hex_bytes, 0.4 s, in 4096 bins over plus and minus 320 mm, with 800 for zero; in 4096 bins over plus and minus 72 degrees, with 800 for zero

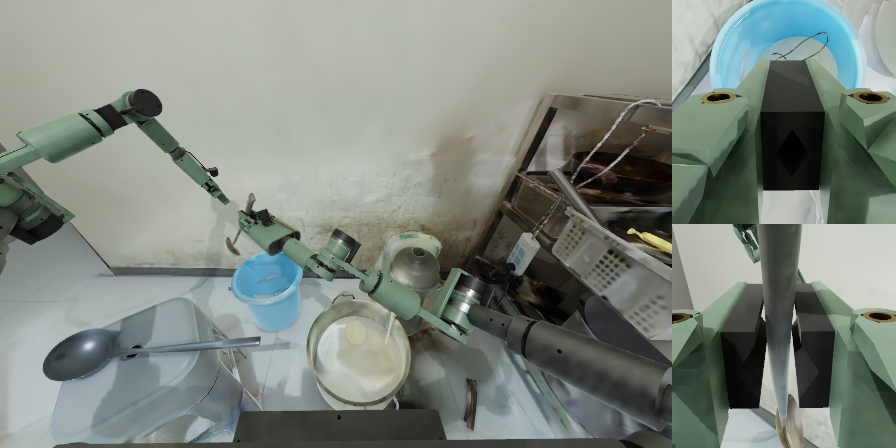R -275 353 551, -73 -1 68, 68 10 73, 10. L -409 377 689, 31 92 24, 59 1 -81, 0. Base. Camera 1123, -1 58 81, 100 2 0

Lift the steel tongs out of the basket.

61C81E8A28597ED6F4FFF800800800800800800FFF800800800
